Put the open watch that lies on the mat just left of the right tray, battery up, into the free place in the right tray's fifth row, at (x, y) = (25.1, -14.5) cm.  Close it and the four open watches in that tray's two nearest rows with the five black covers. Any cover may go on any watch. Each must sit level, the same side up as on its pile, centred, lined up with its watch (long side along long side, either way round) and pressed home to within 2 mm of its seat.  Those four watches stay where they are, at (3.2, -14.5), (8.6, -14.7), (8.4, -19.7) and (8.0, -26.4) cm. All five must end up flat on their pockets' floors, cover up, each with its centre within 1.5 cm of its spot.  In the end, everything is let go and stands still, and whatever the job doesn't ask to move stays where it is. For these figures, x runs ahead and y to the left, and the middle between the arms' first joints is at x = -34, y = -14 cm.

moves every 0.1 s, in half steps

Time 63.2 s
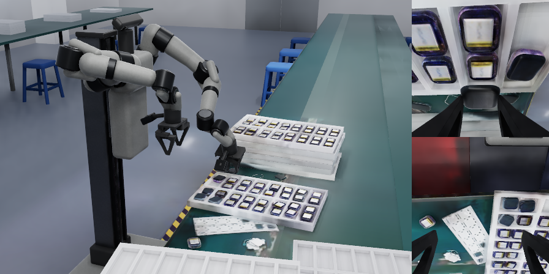C520 R476652628500600499535501594089e402572616 L529694677514594531409500542035e502609733

L496512499
L497512499
L497512499e496496489
L497508499e497492491
L496504499
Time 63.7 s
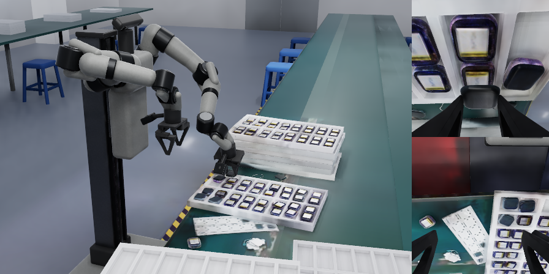C520 R476652628500600499535501594089e402572616 L528697677513594531409499541035e502610731

L501498497
hold
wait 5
L502512499
L502520499
L499518498
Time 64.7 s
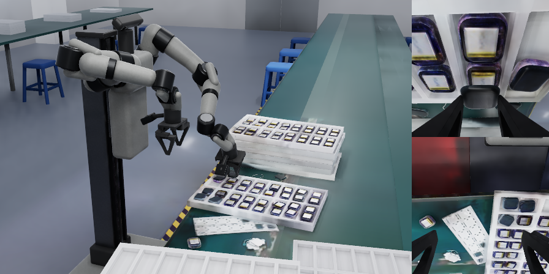C520 R476652628500600499535501594089e402572616 L529698677515594531409501541035e501611731

L495518498
L497516497
L497516499
L497514499
L497512499
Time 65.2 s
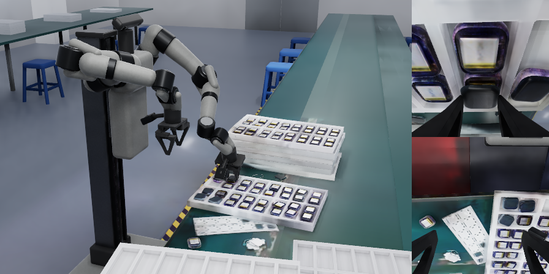C520 R476652628500600499535501594089e402572616 L529701677515594531409501541035e501613730

L495508498
L497510499
L500512500
L498510501
L497506499
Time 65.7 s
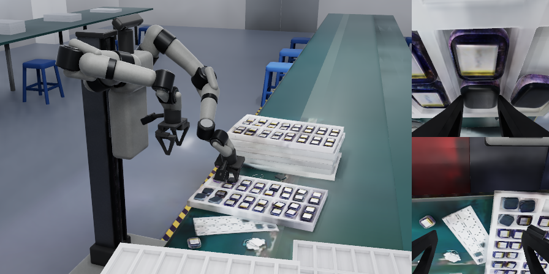C520 R476652628500600499535501594089e402572616 L529703678515594531409501541035e500615730

L497502497
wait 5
L497500499500502500507
L499498498500502500507
L499482503493506505505
L499466509488510509500
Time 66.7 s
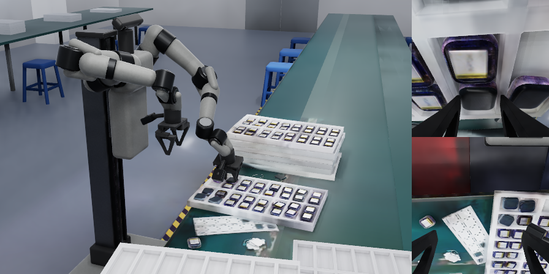C520 R476652628500600499535501594089e402572616 L527702677514595528411500545041e501614733

L509462542484510510516
L517468570482510509516
L512484568490506508509
L511492571492504507500
L500492566486510507500
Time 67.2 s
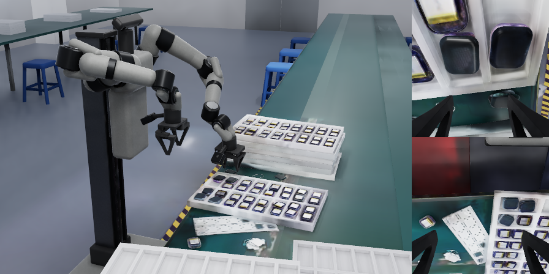C520 R476652628500600499535501594089e402572616 L528696688509599514416500554056e505609755

L503492578486508507500
L507500568494502506500
L504502552492504507500
L498500535488508507500
L501504544490506508500
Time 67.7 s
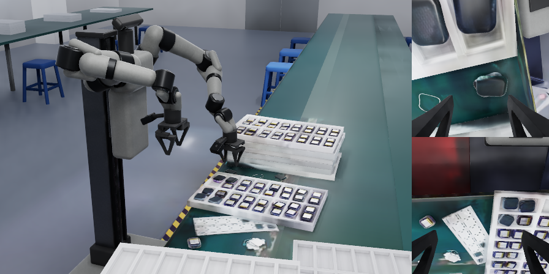C520 R476652628500600499535501594089e402572616 L528696701504600504420501560056e503606773

L503506544494502506500
L501500527493502505500
L498504513
L501508508
L499510504
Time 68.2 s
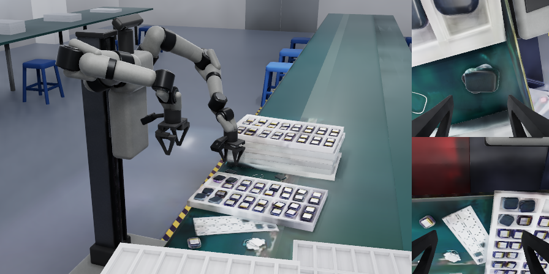C520 R476652628500600499535501594089e402572616 L528698706501600500421501562056e501605779

L501510504
L501510504
L502510506
L501510502
L503508501
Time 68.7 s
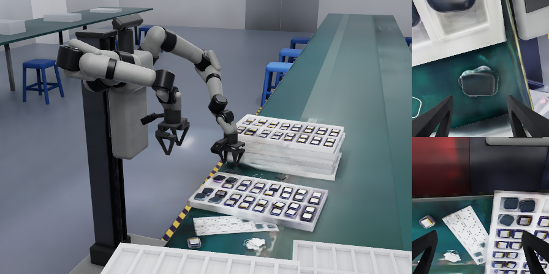C520 R476652628500600499535501594089e402572616 L528700707500600500421500561056e501607779

hold
hold
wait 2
L500510500
L500518500
L498522501500502500500
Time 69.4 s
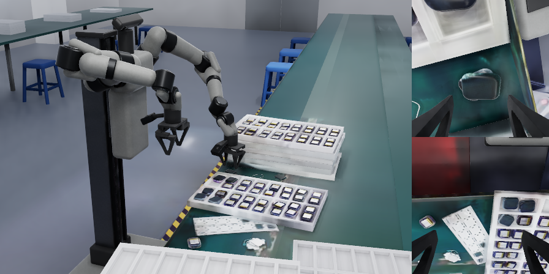C520 R476652628500600499535501594089e402572616 L528703707501600500421501561056e501608778

L497518499
L497508499
L497508499
L500510500
L498512501
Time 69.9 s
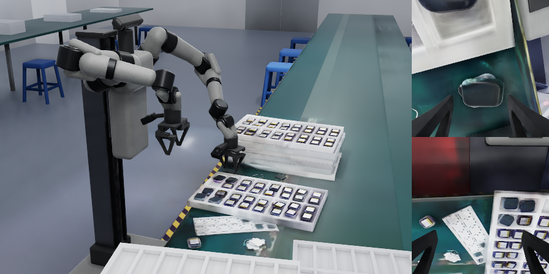C520 R476652628500600499535501594089e402572616 L528705706501600500421501562056e501610778

L498512501
L500508500
L500506500
L500504500
hold
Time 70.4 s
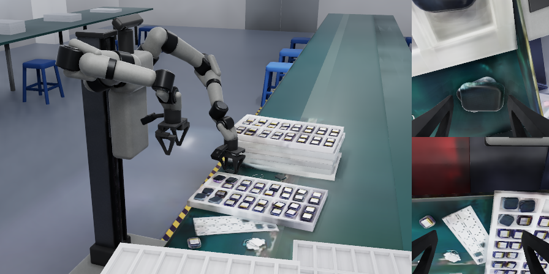C520 R476652628500600499535501594089e402572616 L528707706501600500422501562056e501611777

hold
hold
hold
L500502500500500500484
L500502500501500502484
L499500498501500502492
